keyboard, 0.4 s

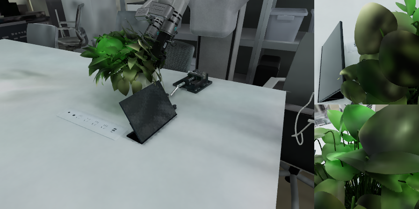R -105 287 828, -49 68 -54, -68 9 73, 4. L -32 271 743, -45 83 -32, -68 -9 73, 31. Camera 419, -1 51 86, 100 2 0

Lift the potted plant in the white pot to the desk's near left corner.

R> f2 x4 L> f12 x5
